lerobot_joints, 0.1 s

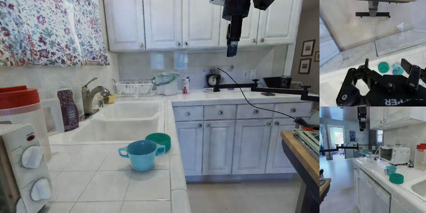R joints 0 -34 1 -144 1 114 0, 382 8 328, 3 -1 -100, 0 100 -1, 87. Camera 425 588 305, 33 -91 -25, -94 -33 -4
{"j1.pos": 0.1, "j2.pos": -33.7, "j3.pos": 0.9, "j4.pos": -144.4, "j5.pos": 0.5, "j6.pos": 113.8, "j7.pos": -0.1, "grip.pos": 100}

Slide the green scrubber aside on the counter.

{"j1.pos": 2.0, "j2.pos": -24.7, "j3.pos": 1.0, "j4.pos": -148.5, "j5.pos": 1.4, "j6.pos": 130.8, "j7.pos": -2.6, "grip.pos": 100}
